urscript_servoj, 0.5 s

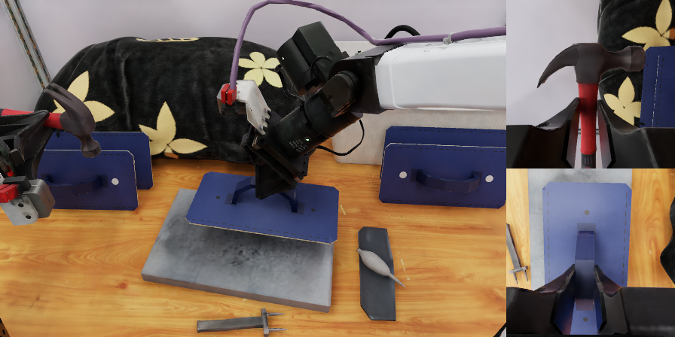R joints 38 93 69 -31 -29 -35, 266 -14 138, 9 69 -72, 99 -13 -1, 20. L joints 31 47 14 32 72 90, 283 298 236, 75 -66 -1, -2 -1 -100, 22. Camera -155 -23 549, 75 4 -67, 3 -100 -2
servoj([0.6682, 1.6194, 1.1998, -0.5453, -0.4996, -0.6120]) # right
rq_move(199) # right
servoj([0.5410, 0.8252, 0.2514, 0.5505, 1.2620, 1.5780]) # left
rq_move(191) # left

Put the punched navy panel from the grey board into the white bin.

servoj([0.6015, 1.5111, 1.1181, -0.5468, -0.4889, -0.5852]) # right
rq_move(255) # right
rq_move(255) # left
